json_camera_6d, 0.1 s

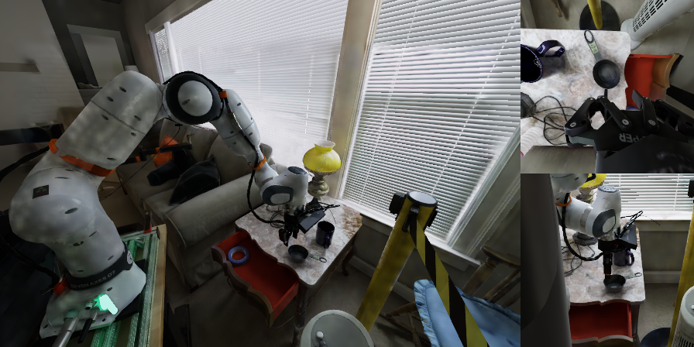R 133 293 810, 1 89 46, -73 32 -60, 60. Camera 744, 0 -89 -45
{"arm": {"position": [0.133, 0.293, 0.810], "rotation": [0.681, 0.329, -0.654, -0.732, 0.317, -0.603], "gripper": 0.060}}

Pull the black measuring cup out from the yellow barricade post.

{"arm": {"position": [0.177, 0.305, 0.806], "rotation": [0.804, 0.267, -0.532, -0.595, 0.361, -0.718], "gripper": 0.059}}
